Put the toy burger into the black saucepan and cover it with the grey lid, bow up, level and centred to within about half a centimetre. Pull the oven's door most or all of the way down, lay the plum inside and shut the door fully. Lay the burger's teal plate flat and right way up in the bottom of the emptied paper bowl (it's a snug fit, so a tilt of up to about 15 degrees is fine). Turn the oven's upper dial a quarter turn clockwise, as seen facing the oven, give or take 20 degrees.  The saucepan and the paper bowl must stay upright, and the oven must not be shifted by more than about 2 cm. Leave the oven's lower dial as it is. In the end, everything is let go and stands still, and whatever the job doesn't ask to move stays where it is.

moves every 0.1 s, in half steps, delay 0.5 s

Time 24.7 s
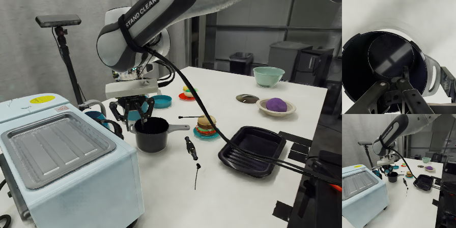C528 R470592397502600500402501480044e564485336

hold
hold
R494488499
R488474499
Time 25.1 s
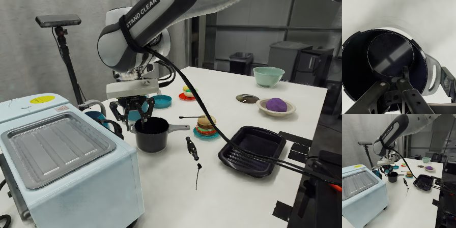C528 R470592398501600500402501478044e564485336

R488442495498500504500
R491414491498498504500
R499394470488486517500
R509384447479476528500
R523388416467462545500
R527394394458454560500
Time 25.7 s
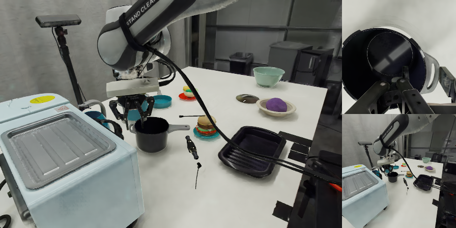C528 R470590398500600500402500478044e565483335

R534398381455448572500
R540400377454446576500
R537412387459452570500
R532424401464458563500
